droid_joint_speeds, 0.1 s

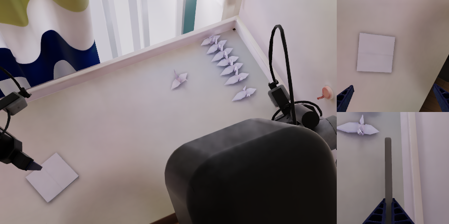R joints 9 -19 -9 -131 -5 78 -95, 337 -399 89, 59 -27 -76, 0 -94 34, 9. L joints -70 60 -47 -61 98 91 133, 448 259 200, -6 -36 -93, -85 -47 24, 102. Camera -15 104 1098, 43 -19 -88, -40 -91 0

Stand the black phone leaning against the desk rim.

[0.04, -0.13, 0.05, 0.05, -0.02, -0.05, 0.10, 1.00, -0.01, 0.00, -0.02, 0.02, 0.01, 0.00, 0.01, 0.00]
